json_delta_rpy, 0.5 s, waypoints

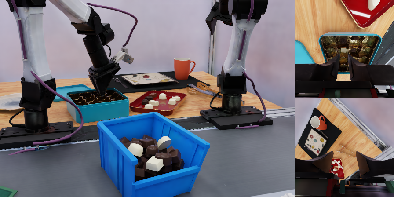R 266 -401 258, 56 -37 -74, -71 -67 -21, 84. L 198 98 68, 5 -34 -94, -98 -20 2, 30. Camera -860 203 354, 93 -24 -29, -25 -97 0

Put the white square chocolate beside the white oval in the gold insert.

{"right": {"position": {"x": 0.1, "y": 0.0, "z": 0.1}, "rotation": {"roll": 0.0, "pitch": -0.1, "yaw": 0.0}}, "left": {"position": {"x": -2.7, "y": -70.0, "z": 38.3}, "rotation": {"roll": -0.8, "pitch": -0.8, "yaw": -13.0}, "grip": 0.35}}
